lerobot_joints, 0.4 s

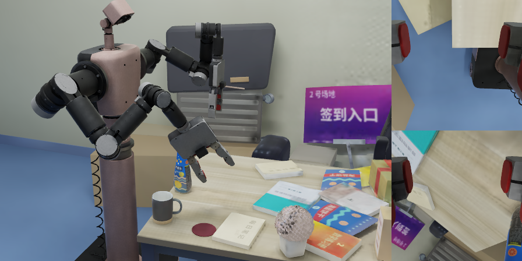R joints -48 83 -128 103 43 -91 -66, 522 -137 181, 30 52 -80, -79 -34 -52, 106. L joints -148 -73 115 -114 -73 148 -72, 334 424 222, -3 -1 -100, 1 -100 1, 106. Camera 993 -1679 931, -32 88 -34, 94 34 0
{"right_j1.pos": -47.7, "right_j2.pos": 83.3, "right_j3.pos": -128.4, "right_j4.pos": 102.7, "right_j5.pos": 42.6, "right_j6.pos": -91.5, "right_j7.pos": -66.0, "right_grip.pos": 100, "left_j1.pos": -148.2, "left_j2.pos": -72.7, "left_j3.pos": 114.8, "left_j4.pos": -113.5, "left_j5.pos": -73.4, "left_j6.pos": 148.0, "left_j7.pos": -71.8, "left_grip.pos": 100}

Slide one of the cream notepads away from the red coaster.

{"right_j1.pos": -48.2, "right_j2.pos": 85.9, "right_j3.pos": -123.5, "right_j4.pos": 94.1, "right_j5.pos": 38.9, "right_j6.pos": -81.7, "right_j7.pos": -42.9, "right_grip.pos": 100, "left_j1.pos": -148.2, "left_j2.pos": -72.7, "left_j3.pos": 114.8, "left_j4.pos": -113.5, "left_j5.pos": -73.4, "left_j6.pos": 148.0, "left_j7.pos": -71.8, "left_grip.pos": 100}
